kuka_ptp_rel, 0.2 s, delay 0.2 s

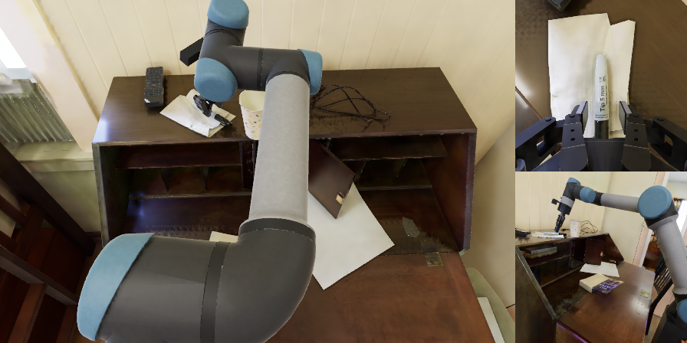R joints -187 -54 51 -97 -76 -57, 798 98 287, 17 22 -96, 78 -63 0, 37. Camera 149 -4 877, 59 -1 -80, -2 -100 0

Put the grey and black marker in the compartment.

PTP_REL {A1 0.02, A2 0.12, A3 0.13, A4 -0.26, A5 0.00, A6 0.02}
